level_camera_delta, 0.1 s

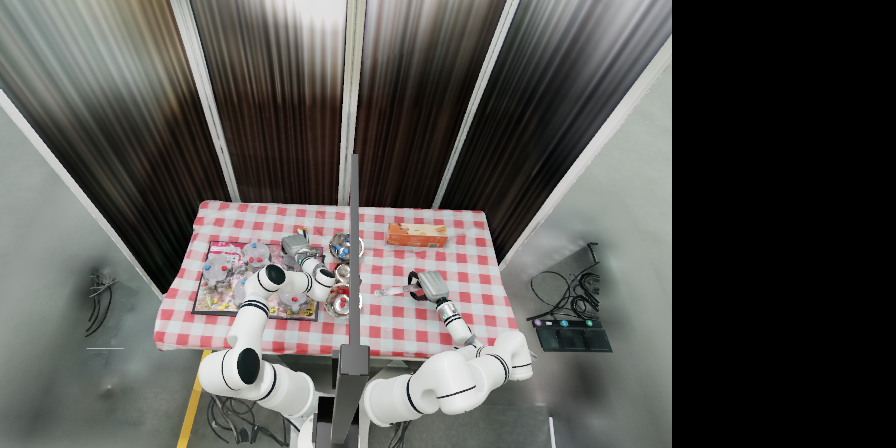R 288 1277 591, -73 67 12, -19 -37 91, 24, tips -22 99 110, -39 119 135, -35 88 77, -47 85 61, -66 89 51. L -98 1289 717, 18 98 7, -36 0 93, 97, tips 9 74 136, 22 157 141, 29 86 94, 42 85 73, 60 88 60. Camera 1352, 2 83 56, 100 -2 0

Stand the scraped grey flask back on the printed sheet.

R500500500500500500476t500500500i500500500 L501502499499500500506t500501500i500500500
